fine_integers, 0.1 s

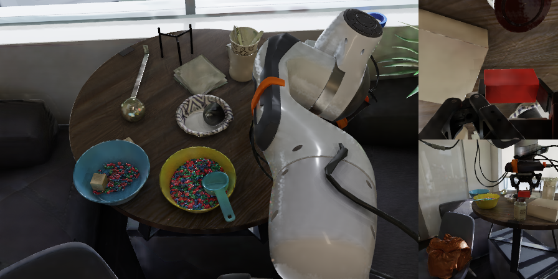R 578 -450 111, 30 5 -95, -15 99 0, 60. Camera 144 -2 779, 55 -31 -78, -50 -87 -1
57771,-44998,11118,-2089,28235,389,5999

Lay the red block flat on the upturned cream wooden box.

58334,-49441,12109,4724,28105,-673,2017
